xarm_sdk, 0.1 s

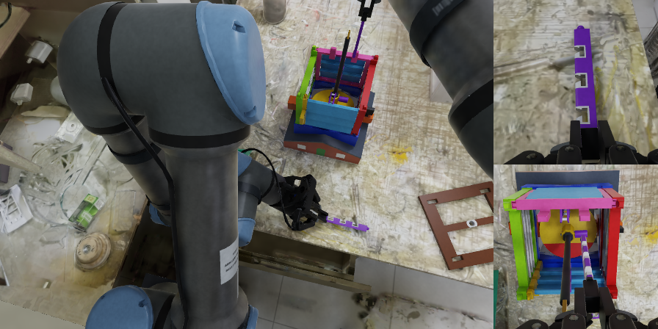R 651 -38 399, -14 1 -99, -8 -100 0, 11. L 319 -30 32, -4 -70 -72, -100 6 0, 14. Camera 91 7 885, 36 21 -91, 23 -96 -13
right.set_servo_cartesian([650.8, -38.5, 398.7, 179.8, 8.3, -4.9])
right.set_gripper_position(110)
left.set_servo_cartesian([318.9, -29.9, 31.8, -179.9, -44.2, -93.5])
left.set_gripper_position(136)

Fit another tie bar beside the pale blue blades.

right.set_servo_cartesian([650.5, -29.3, 396.6, 180.0, 7.8, -4.8])
right.set_gripper_position(1)
left.set_servo_cartesian([319.8, -30.1, 48.9, -179.6, -44.1, -93.7])
left.set_gripper_position(0)
